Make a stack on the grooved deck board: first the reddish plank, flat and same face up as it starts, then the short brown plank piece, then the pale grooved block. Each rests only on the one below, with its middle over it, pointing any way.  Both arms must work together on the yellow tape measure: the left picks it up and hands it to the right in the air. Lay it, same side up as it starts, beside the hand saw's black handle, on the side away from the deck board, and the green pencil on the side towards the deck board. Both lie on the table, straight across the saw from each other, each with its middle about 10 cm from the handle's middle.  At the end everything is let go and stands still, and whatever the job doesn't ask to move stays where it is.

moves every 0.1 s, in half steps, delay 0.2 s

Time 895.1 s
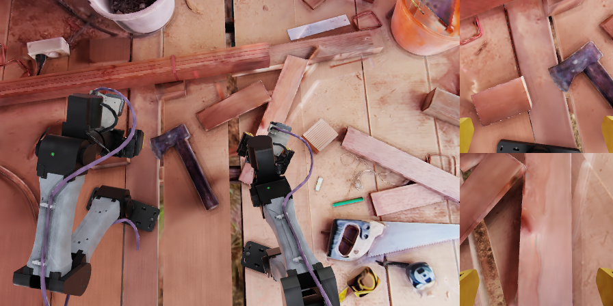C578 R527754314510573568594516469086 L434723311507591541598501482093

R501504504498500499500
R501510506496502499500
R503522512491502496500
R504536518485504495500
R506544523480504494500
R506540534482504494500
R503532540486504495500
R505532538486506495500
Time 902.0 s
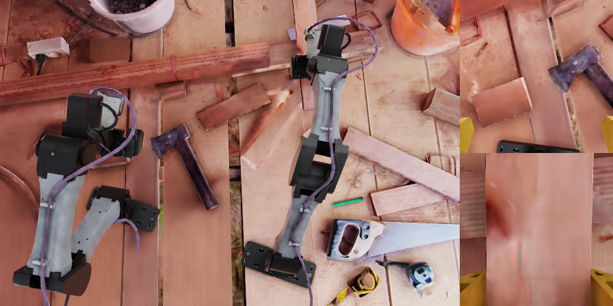C578 R559758371499589545600497508063 L434722311507591541598501482093

R501496504
R503496503
R501496504
R503496503
R501496504
R502496501
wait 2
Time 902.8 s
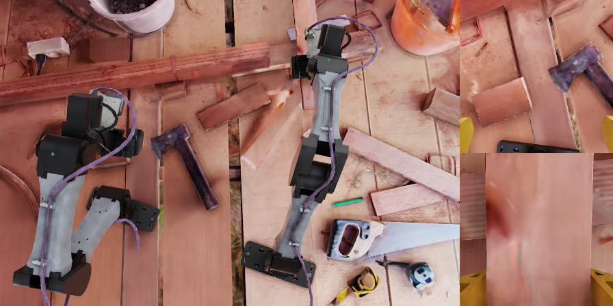C578 R559758372499589546600496508063 L434722311507591541598501482093

R500502502
R501504504502500500490
R502520501500500500490
R503536495496500501490
R502554489492500502490
R500570482486500503490
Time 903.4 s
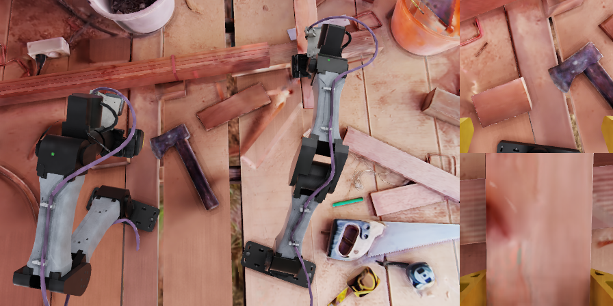C578 R559757373500588548600496508063 L434722311507591541598501482093

R497576478482500504490
R499576478482500504490
R497564478484500504490
R497550480487500505490
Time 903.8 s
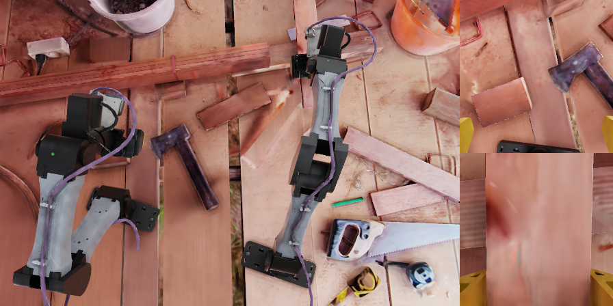C578 R559760373500588548600496508063 L434722311507591541598501482093

R499544480489500505531
R497544480489500505531
R499544480488500503526
R498546474484500504500
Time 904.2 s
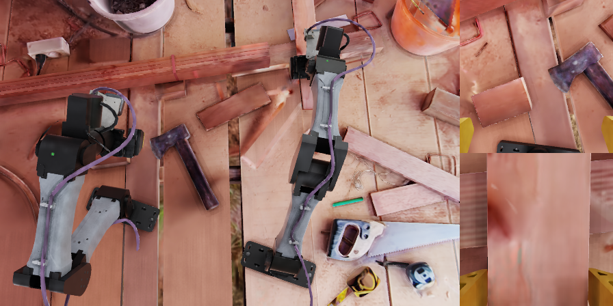C578 R559761374500588548600496508080 L434722311507591541598501482093

R497548472484500504500
R498544474484500504500
R499498480494500501500
R501444487504500499500
